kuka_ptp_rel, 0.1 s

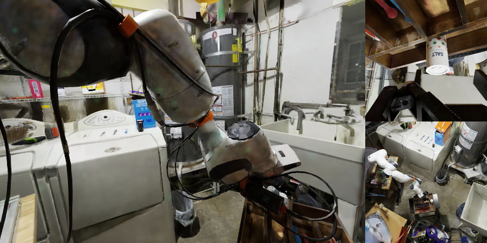R joints -46 68 23 -85 3 187 -36, 729 -360 -103, 64 -11 -76, 18 98 0, 68. Camera 180 -468 244, 68 71 -17, 71 -70 -6

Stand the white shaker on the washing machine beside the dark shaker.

PTP_REL {A1 -0.06, A2 -0.05, A3 0.04, A4 -0.08, A5 -0.03, A6 0.03, A7 -0.03}
